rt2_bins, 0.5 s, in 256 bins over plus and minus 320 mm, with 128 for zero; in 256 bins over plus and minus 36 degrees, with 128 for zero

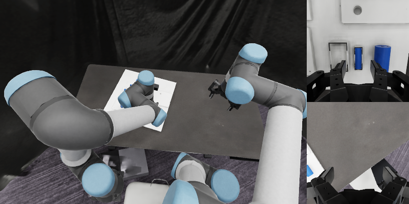R 330 -253 307, -2 1 -100, -66 -75 1, 85. L 416 86 68, 0 0 -100, -27 -96 0, 44. Camera -87 49 963, 52 0 -85, 4 -100 3

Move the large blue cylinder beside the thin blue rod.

0 128 128 128 128 128 128 0 128 128 128 128 128 128 122
